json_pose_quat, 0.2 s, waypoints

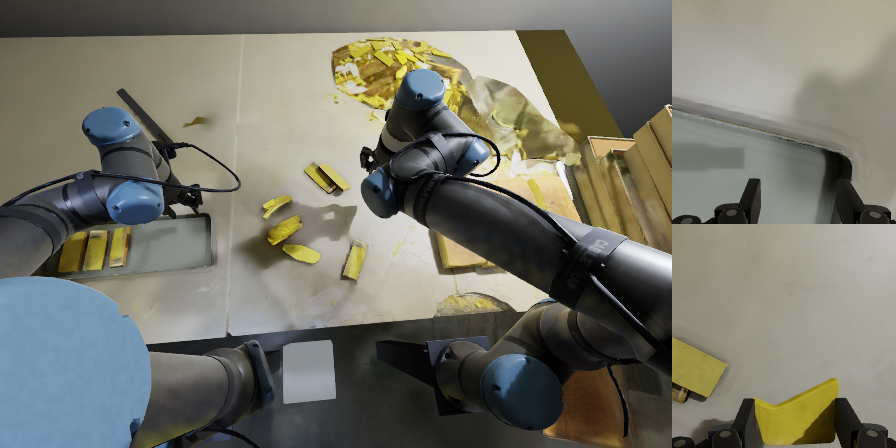R 505 -161 118, 6 1 -100, -41 -91 -3, 55. L 454 372 77, -5 6 -100, 24 -97 -6, 53. Camera 130 20 765, 36 -7 -93, -8 -100 4
{"right": {"position": [0.505, -0.161, 0.118], "rotation": [0.008, -0.977, 0.210, -0.026], "gripper": 0.055}, "left": {"position": [0.454, 0.372, 0.077], "rotation": [0.030, -0.992, -0.123, 0.019], "gripper": 0.053}}

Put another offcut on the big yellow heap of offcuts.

{"right": {"position": [0.576, -0.192, 0.118], "rotation": [0.011, -0.977, 0.210, -0.048], "gripper": 0.016}, "left": {"position": [0.473, 0.305, 0.074], "rotation": [0.039, -0.986, -0.158, 0.022]}}
